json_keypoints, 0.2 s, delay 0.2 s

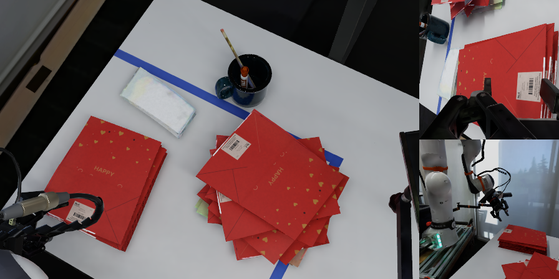R 332 151 148, 51 -60 -61, -69 13 -71, 61. Camera 50 -183 1251, 40 5 -91, 12 -99 0
{"arm": {"points": [271.0, 223.2, 221.0, 360.4, 145.6, 176.2, 304.5, 156.2, 118.9]}}

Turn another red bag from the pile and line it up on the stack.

{"arm": {"points": [258.2, 210.8, 229.5, 346.2, 132.3, 183.4, 290.1, 144.0, 126.9]}}
